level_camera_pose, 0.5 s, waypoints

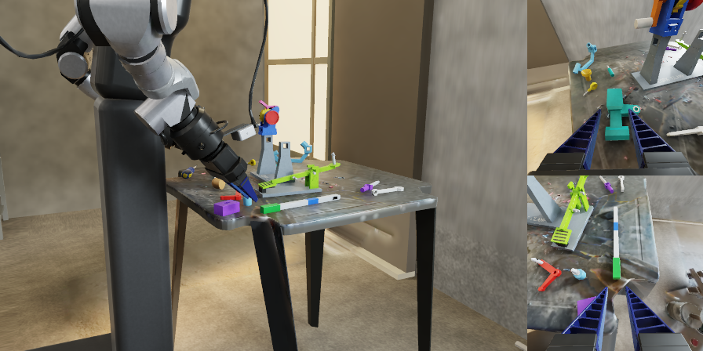R -29 279 1038, 59 72 38, 55 -1 -84, 32. L -139 276 1533, 93 35 8, 9 1 -100, 50. Camera 325, 0 22 98, 100 0 0
R493570509559572538555499416032 L465569633593535508509501400050

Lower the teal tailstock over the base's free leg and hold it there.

R493570509559572537555499416033 L471571634593535508509500400049
